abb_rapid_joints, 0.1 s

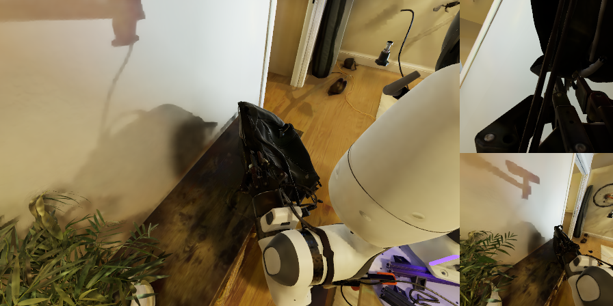R joints 44 38 -4 -132 -87 83 138, 488 42 299, 59 -79 15, 72 43 -54, 18. Camera 369 430 782, 31 -58 -76, -88 -47 0
MoveAbsJ [43.9,38.1,-4.3,-131.7,-87.0,82.6,137.7], vmax, fine, tool0;
g_MoveTo 18.3;

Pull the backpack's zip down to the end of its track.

MoveAbsJ [43.7,37.7,-4.2,-131.7,-86.7,82.9,136.9], vmax, fine, tool0;
g_MoveTo 0.0;
